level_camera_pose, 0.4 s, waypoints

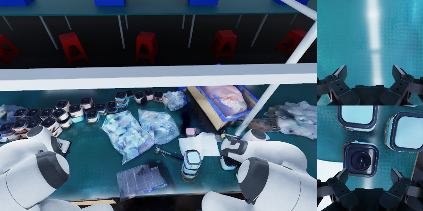R 488 990 398, 0 100 1, 14 1 -99, 80. L -570 974 395, 1 100 0, -3 0 -100, 85. Camera 1114, 1 76 65, 100 -1 0
R622748350500600501514501401080 L358743349501600500497500400085

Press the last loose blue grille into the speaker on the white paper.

R590749387502600500567499426080 L357744349500600500498500400085
